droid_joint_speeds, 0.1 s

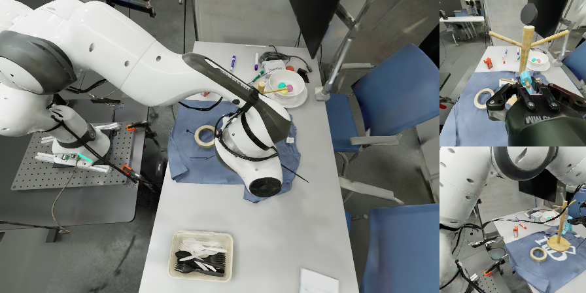R joints -11 39 -12 -91 66 97 49, 675 -12 249, 14 86 -49, 99 -17 -1, 33. Camera 521 -421 856, 3 45 -89, 100 -6 0

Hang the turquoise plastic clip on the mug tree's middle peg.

[0.02, 0.00, -0.02, 0.00, 0.01, -0.01, -0.01, 0.65]
